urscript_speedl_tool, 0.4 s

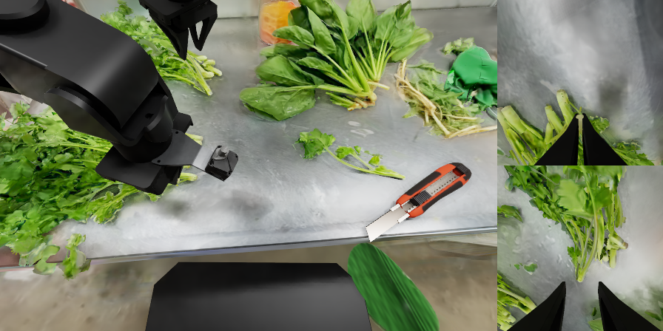R -105 232 375, -10 99 10, 67 -1 74, 34. L -115 289 148, 0 100 0, -32 0 -95, 3. Base. Camera 318, 0 86 50, 100 0 0

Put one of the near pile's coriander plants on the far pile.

speedl(in_tool([0.010, -0.007, -0.075, 0.00, 0.00, -0.02]), a=5) # right
rq_move(168) # right
speedl(in_tool([0.000, 0.000, 0.000, 0.00, 0.00, 0.00]), a=5) # left
rq_move(253) # left
set_base([0.000, 0.000, 0.000])
